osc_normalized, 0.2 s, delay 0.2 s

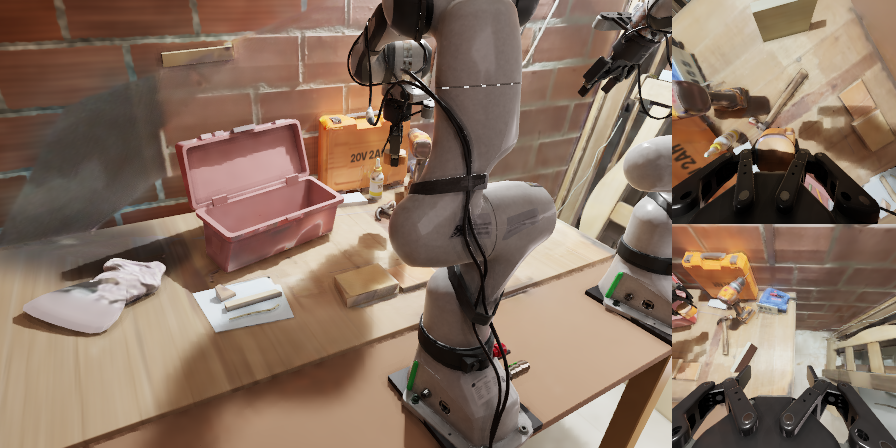R 298 -391 391, 48 1 -87, -1 -100 -1, 90. L 545 31 206, 0 -2 -100, -79 62 -1, 55. Camera -408 725 633, 78 -41 -48, -47 -88 0

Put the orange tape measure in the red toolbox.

[0.000, 0.000, 0.000, 0.000, 0.000, 0.000, -1.00, 0.113, 0.316, -0.092, -0.014, 0.003, -0.003, 0.68]
